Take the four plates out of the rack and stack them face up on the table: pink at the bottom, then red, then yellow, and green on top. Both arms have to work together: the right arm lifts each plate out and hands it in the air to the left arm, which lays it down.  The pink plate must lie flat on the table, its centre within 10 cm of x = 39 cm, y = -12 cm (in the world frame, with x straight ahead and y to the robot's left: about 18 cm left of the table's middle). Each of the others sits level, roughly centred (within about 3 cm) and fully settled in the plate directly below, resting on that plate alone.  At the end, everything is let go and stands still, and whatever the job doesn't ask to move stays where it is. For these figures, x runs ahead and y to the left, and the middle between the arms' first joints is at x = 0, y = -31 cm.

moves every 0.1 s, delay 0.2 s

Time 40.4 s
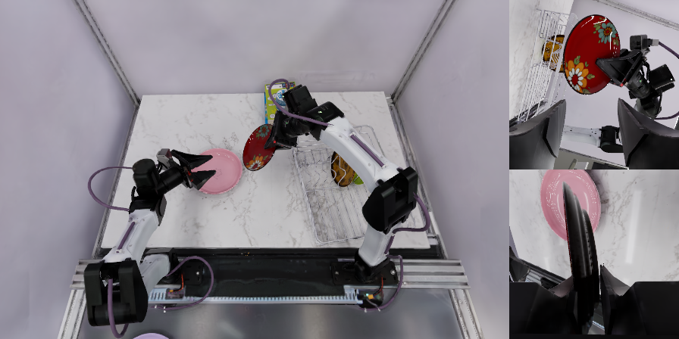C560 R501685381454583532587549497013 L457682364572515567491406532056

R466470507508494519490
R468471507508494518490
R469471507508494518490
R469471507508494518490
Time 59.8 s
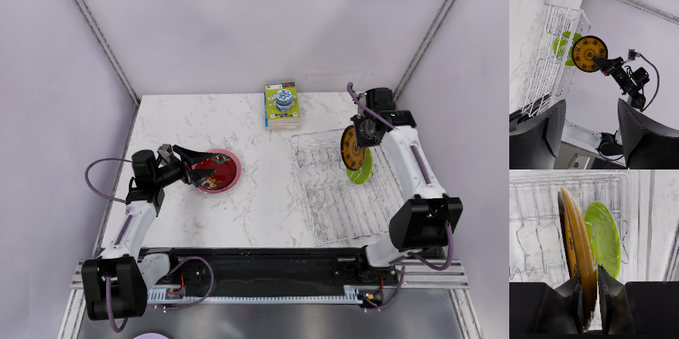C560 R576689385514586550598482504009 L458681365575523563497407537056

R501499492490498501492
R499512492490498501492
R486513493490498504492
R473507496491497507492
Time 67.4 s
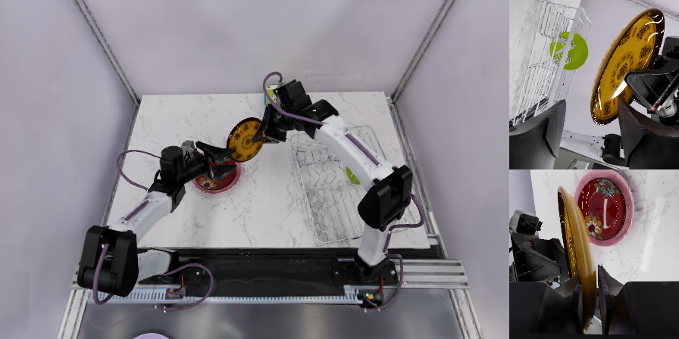C560 R492678383443575534580560503009 L474685371576522561497408538056

L499499502502499499460
L499500501502499500460
L499500501502499500460
L499501500501499500483
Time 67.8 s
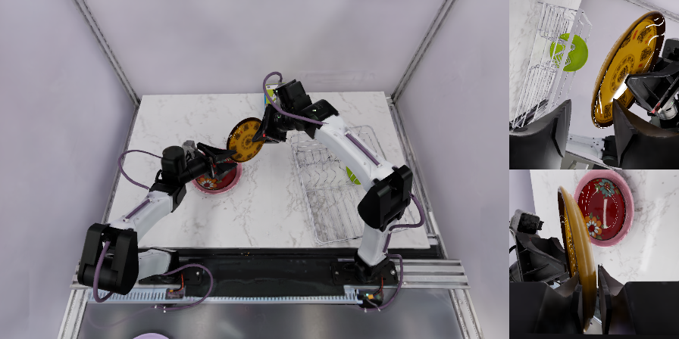C560 R492678383443575534580560503009 L474685372576522562496408538031

L500501500500499500490
hold
L500502499
L500502499
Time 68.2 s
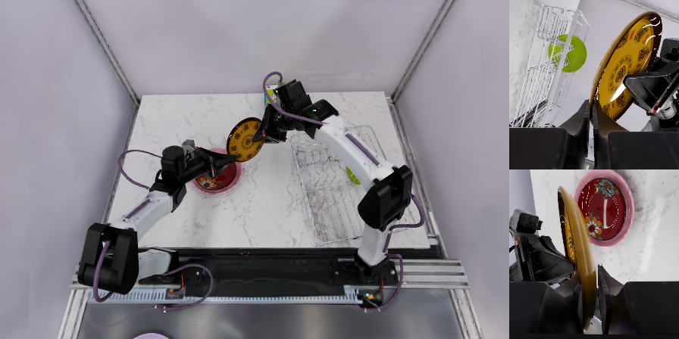C560 R492678383443575534580560503009 L474684372575521562496407537003

hold
hold
hold
hold
hold
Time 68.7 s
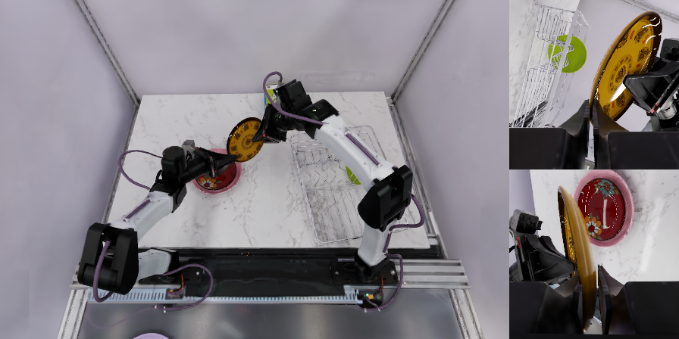C560 R492678383443575534580560503009 L474685372575521563496407536003

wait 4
R500499500500500500540
R500499500500500500540
R500499500500500500540
R500499500500500500510 L500497499
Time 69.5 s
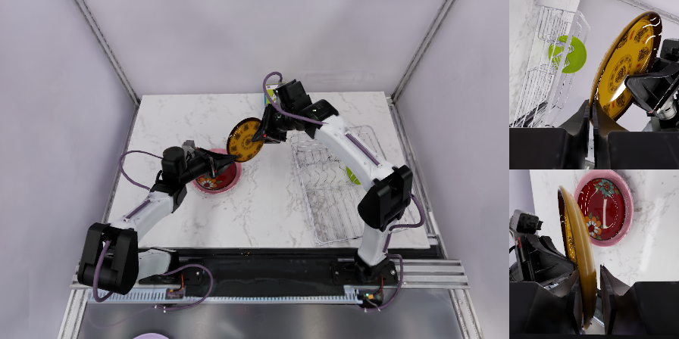C560 R492678383443575534580560503030 L474685373574522563496407537003

R500499500500500500506 L501496499
L501496499
L501495499
L501495500
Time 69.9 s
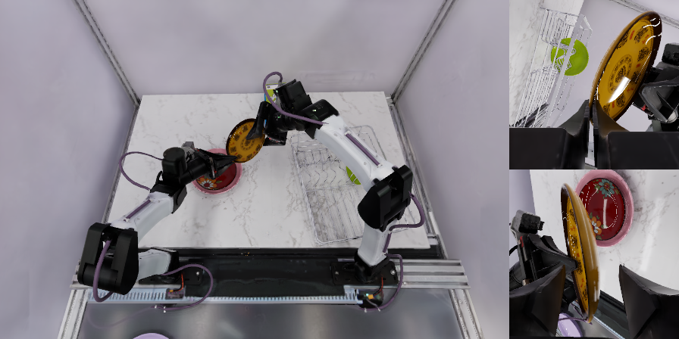C560 R492678383443575534580560503055 L474686373574523564496408538003

L501496500
L501496500
L501496500
R507491496 L501497500
R514483491 L500497501
R524475486501499499500 L490501502500501504498
R533467483502499498500 L481505503500500508498
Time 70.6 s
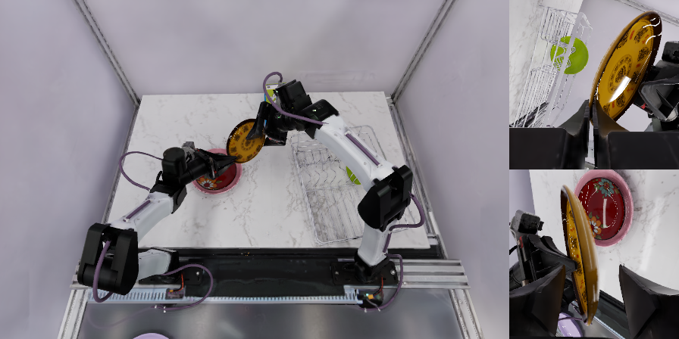C560 R492678382443575533580559502055 L474686372574522563496408538003

R530470486 L480505503500500509498
R534481488502498495489 L472507503500500514498
R538495490501497492489 L468511501499502518498
R539504492500497490492 L467513500498503519498
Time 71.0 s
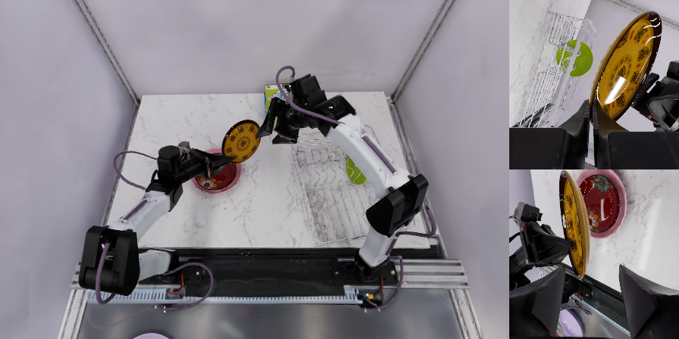C560 R501669379445575536581559502054 L470687373573527563500408540003

R543509495500497488500 L466516499497503520498
R544513495501497487500 L469520495496504520498
R547517495501497485500 L468522494495504520498
R537517496501497487500 L475520495496504516498
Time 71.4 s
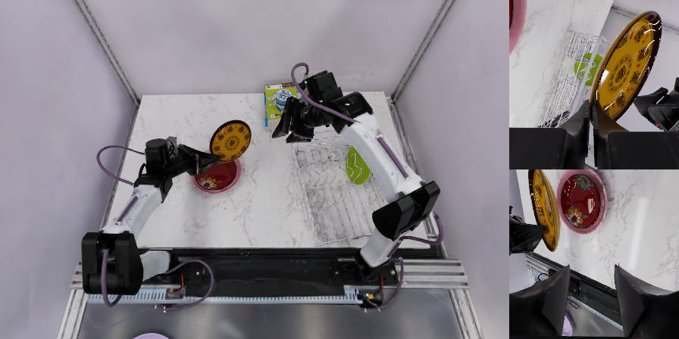C560 R512668378451579536585552502044 L460688375567538564513409540003

R538520496500497486500 L476522496495504515498
R540523497500497485500 L475525497494504516498
R548526497500498484500 L469525499494503518498
R540522497499498486500 L474521499495502515498
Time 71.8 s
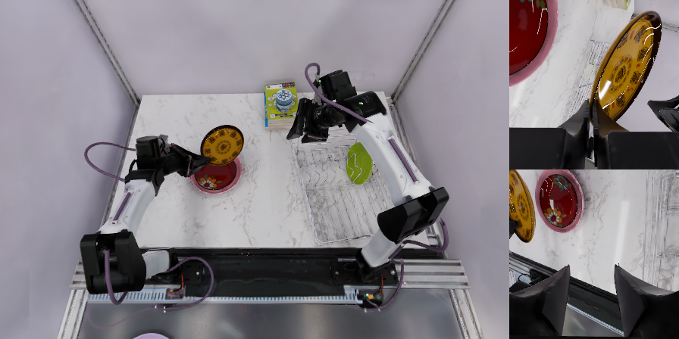C560 R523670378458582538590544504044 L453692375561549562527413541003

R540520497500498486500 L478526498496501514498
R540520497500497486500 L483533497495501512498
R547524497500498484500 L482539499495501512498
R540521497499498487500 L484536498495500509498
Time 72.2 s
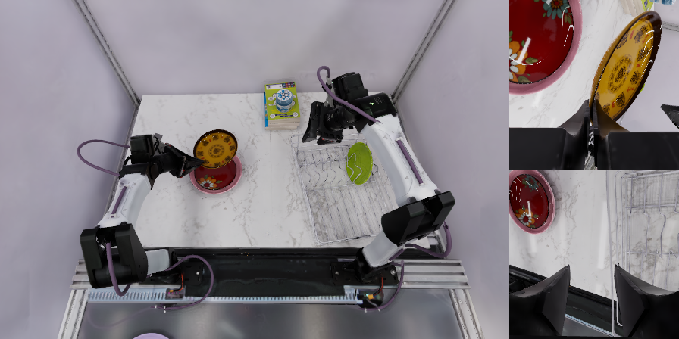C560 R534674378467586540594534504044 L447696375556557560538418542003

R539520497499498486500 L487538497496500507498
R540520498499497486500 L491540495497500505498
R547523497499498484500 L494544496497500504498
R539520497499498486500 L494538497497500504498
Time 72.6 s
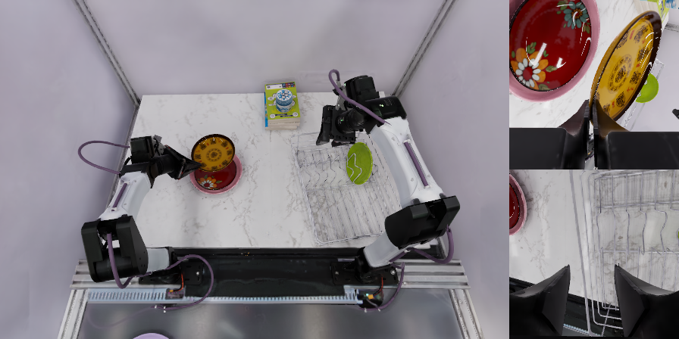C560 R545678378477588541597523505044 L444702375553561559543421543003

R539520497500498486500 L494526499498499504498
R540519499500497486500 L494516500499499503498
R547521500500497485500 L495513499499499503498
R539517502501498487500 L495514497498500503498
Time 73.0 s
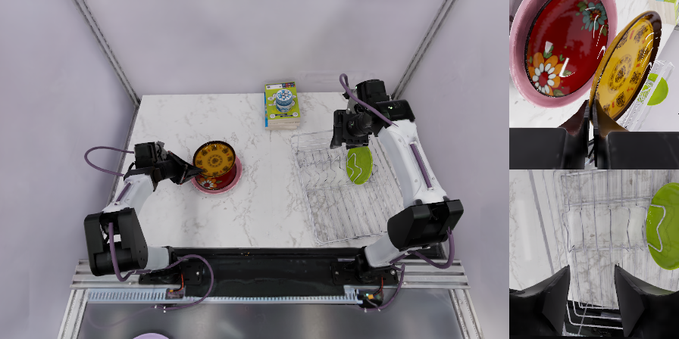C560 R557682378487590541599512505044 L444709375552562558544422545003

R538517503501497487500 L496515496497500503498
R535516503502497487500 L496514496497500502498
R537516503502497487500 L497512497497499501498
R536515503501499488500 L498506498
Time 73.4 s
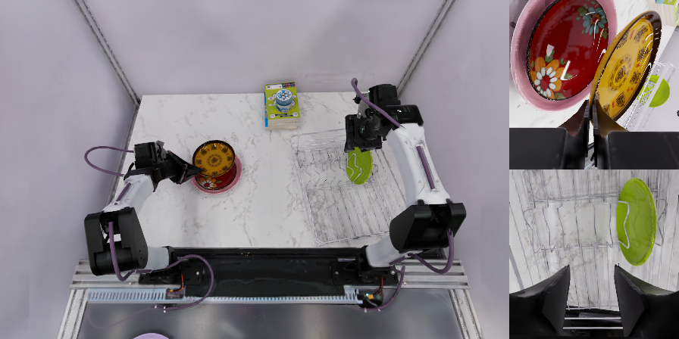C560 R568686377497591542600501505044 L443710375551563558545422544003

R526512503501498490500
R521511503501498492500
R519511502500498493500
R519510502500499493500
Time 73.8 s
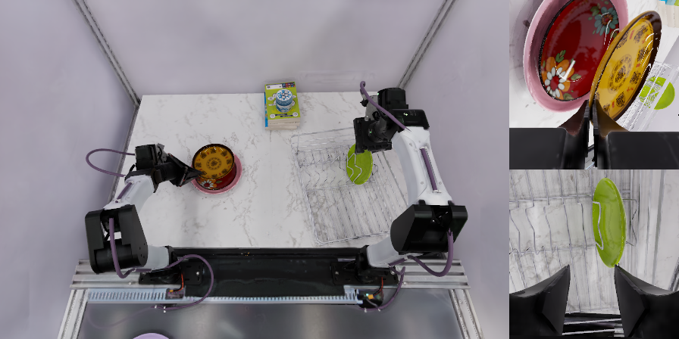C560 R577689378504590543600493505044 L442713375550565557545424546003

R517509502500499493500
R515510501500499494500
R514510500499499495500
R515510500500499495500
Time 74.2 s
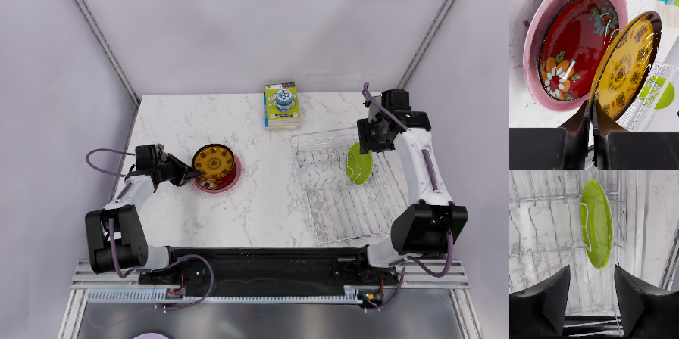C560 R581690378508589544599488506044 L442713375550565557545424546003

R514509501500499495500
R511509500499499496500
R508507500499499496500
R506507500499500497500
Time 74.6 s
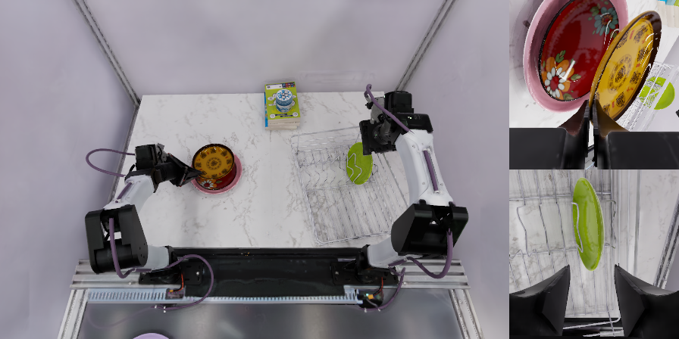C560 R584691378510589545599485506044 L442713375550565557545424546003

R505507500
R504507500
R504507499
R503507499
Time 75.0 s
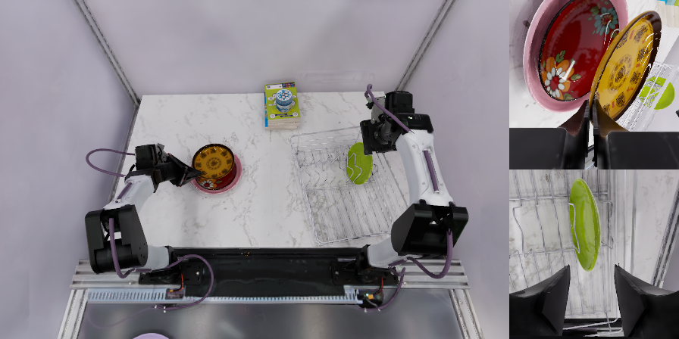C560 R584691378512589545599484506044 L442713375550565557545424546003

R503504500
R502502501
hold
hold
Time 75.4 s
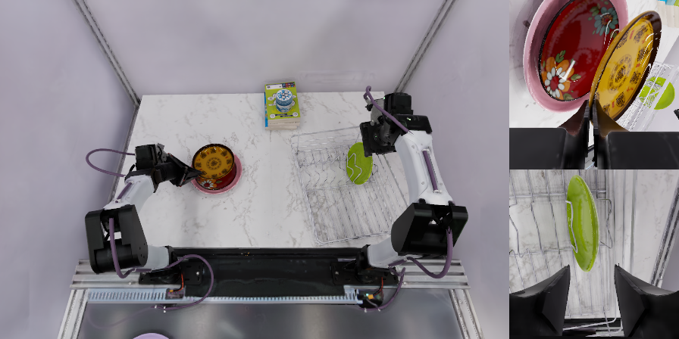C560 R585692378513589544598483506044 L442713375550565557545424546003

hold
hold
R501511502 L500507501499500502498
R502520504499501501500 L499516502498501504498
R503534507 L498527502497500505498
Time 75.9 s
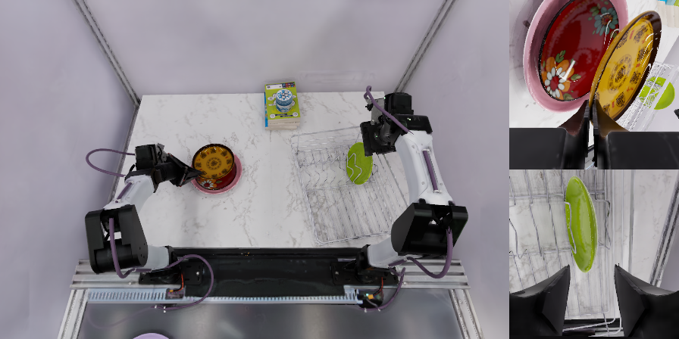C560 R585692378513589544598482506044 L442713375550565557545424546003

R504541510500502502500 L497537502496500506498
R503532511 L498533500497501505498
R502531515 L500532497498501504498
R501529518 L502530497499502504498
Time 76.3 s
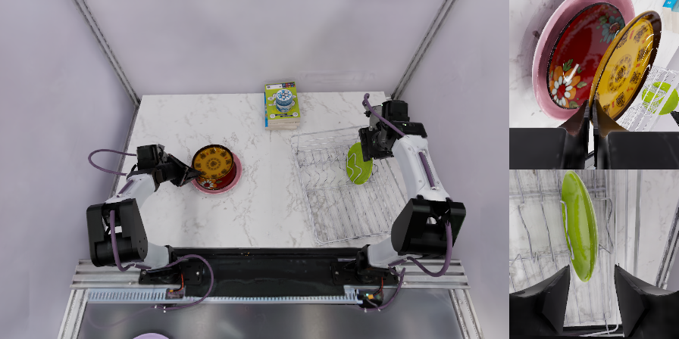C560 R587702378514590542598483505044 L441717376548567557546426548003

R500529517 L502527497500502503498
R499527514 L502525497499502503498
R499516512 L502518496499502503498
R498508509 L502513497500502503498
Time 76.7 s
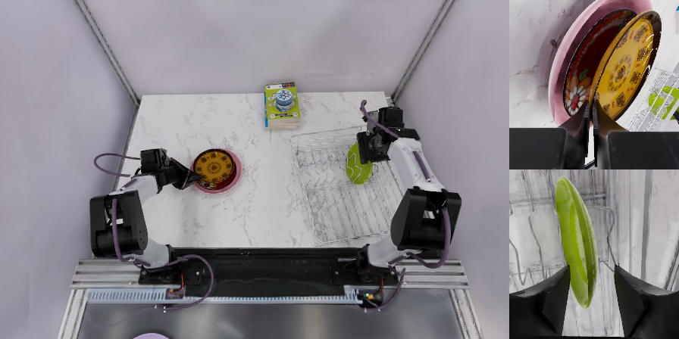C560 R588710381514589543598483504044 L441724376547568556547426549003

R498505506 L503510496499502503514
R497505503 L503510495498502502509
R497506501 L502508492498502502507
R497506500 L500505490497502502500
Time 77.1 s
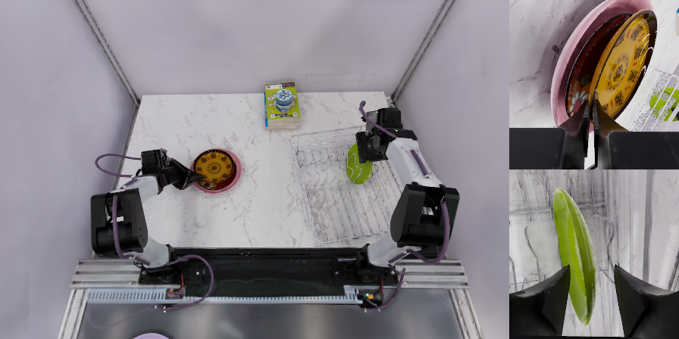C560 R588712384514588545598483503044 L441724377547567558547426548009

R497506500498499501460 L498502486497502502500
R498505499498499501460 L496498484497502502500
R498503499499500501470 L496489479498502500500
R499502499499500500490 L495482475498501498500
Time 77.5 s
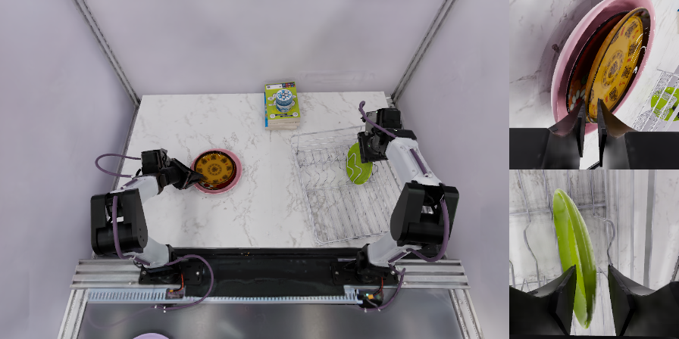C560 R588713384514589544599483504021 L441724377547567557548426547012

R499502499499500500491 L503473474498502492522
R499502499499500500491 L512468474498503487522
R499502499 L516478477496503488516
R500499499 L521476481496503484523
